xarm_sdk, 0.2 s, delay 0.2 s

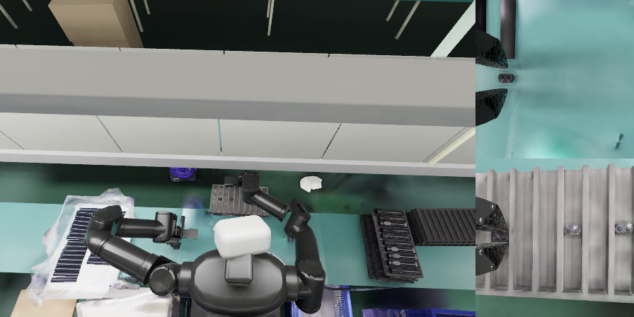R 485 -43 69, -1 1 -100, 100 -2 -1, 11. L 226 326 24, 0 0 -100, -100 0 0, 26. Camera -83 7 1436, 52 1 -85, 3 -100 1
right.set_servo_cartesian([485.1, -43.0, 68.8, -179.4, -0.4, 89.1])
right.set_gripper_position(103)
left.set_servo_cartesian([225.9, 326.1, 24.5, 179.7, -0.2, -90.0])
left.set_gripper_position(236)

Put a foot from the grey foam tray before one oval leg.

right.set_servo_cartesian([487.4, -44.0, 91.3, -179.9, -0.2, 89.3])
right.set_gripper_position(0)
left.set_servo_cartesian([227.0, 326.6, 45.2, 179.8, 0.1, -90.1])
left.set_gripper_position(297)
